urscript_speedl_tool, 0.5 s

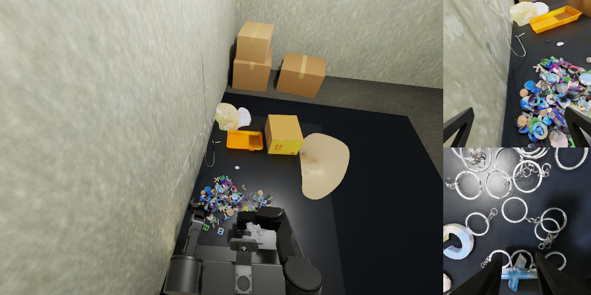R 154 1447 427, 12 99 3, -11 5 -99, 37. L -126 1192 495, 5 40 92, 94 29 -18, 99. Camera 1472, 0 79 62, 100 0 0

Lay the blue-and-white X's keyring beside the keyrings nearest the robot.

speedl(in_tool([-0.007, 0.003, -0.001, 0.00, 0.00, 0.00]), a=5) # right
rq_move(159) # right
speedl(in_tool([0.000, 0.000, 0.000, 0.00, 0.00, 0.00]), a=5) # left
rq_move(2) # left
